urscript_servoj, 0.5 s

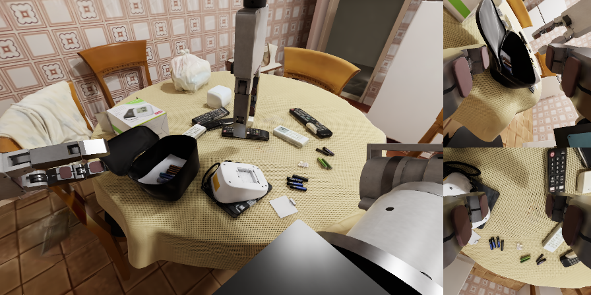R joints 59 67 112 62 -30 93 -27, 418 -412 124, 0 -1 -100, 53 -85 1, 101. L joints -133 -91 104 -97 -83 88 -18, 515 -43 116, -6 -98 -20, -57 -13 81, 102. Torso joints 24. Base. Head -38 39. Camera 44 -36 451, 62 -48 -63, -61 -79 0
servoj([1.0269, 1.1664, 1.9483, 1.0834, -0.5312, 1.6258, -0.4754]) # right
rq_move(0) # right
servoj([-2.3218, -1.5829, 1.8064, -1.6916, -1.4548, 1.5351, -0.3211]) # left
rq_move(0) # left
set_torso([0.024])
set_base([0.000, 0.000, 0.0000])
set_head([-0.6571, 0.6762])

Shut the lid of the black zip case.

servoj([-2.3883, -1.5901, 1.7995, -1.6198, -1.5101, 1.5770, -0.1953]) # left
set_base([0.000, 0.000, -0.0002])
set_head([-0.6549, 0.6761])
